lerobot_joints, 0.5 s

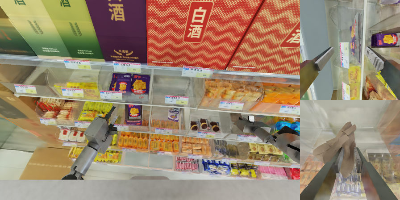R joints 135 -61 -70 8 -75 -28 58, 544 -619 63, 80 -7 -59, -8 -100 0, 19. L joints -72 -80 159 -105 96 50 3, 402 156 364, 94 -32 -11, -11 1 -99, 60. Torso joints 335. Base. Camera 84 2 906, 59 0 -81, 0 -100 0
{"right_j1.pos": 134.7, "right_j2.pos": -60.9, "right_j3.pos": -69.8, "right_j4.pos": 8.1, "right_j5.pos": -74.7, "right_j6.pos": -27.7, "right_j7.pos": 58.2, "right_grip.pos": 25, "left_j1.pos": -71.9, "left_j2.pos": -80.4, "left_j3.pos": 159.5, "left_j4.pos": -104.7, "left_j5.pos": 95.9, "left_j6.pos": 50.5, "left_j7.pos": 3.0, "left_grip.pos": 77, "t1.pos": 335.2, "forward.pos": 0.0, "left.pos": 0.0, "turn_left.pos": 0.0}

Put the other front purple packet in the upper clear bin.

{"right_j1.pos": 134.3, "right_j2.pos": -60.9, "right_j3.pos": -69.9, "right_j4.pos": 7.6, "right_j5.pos": -74.5, "right_j6.pos": -27.8, "right_j7.pos": 58.1, "right_grip.pos": 60, "left_j1.pos": -72.0, "left_j2.pos": -89.4, "left_j3.pos": 150.7, "left_j4.pos": -87.0, "left_j5.pos": 88.7, "left_j6.pos": 44.2, "left_j7.pos": -0.5, "left_grip.pos": 98, "t1.pos": 335.2, "forward.pos": 0.0, "left.pos": 0.0, "turn_left.pos": 0.1}
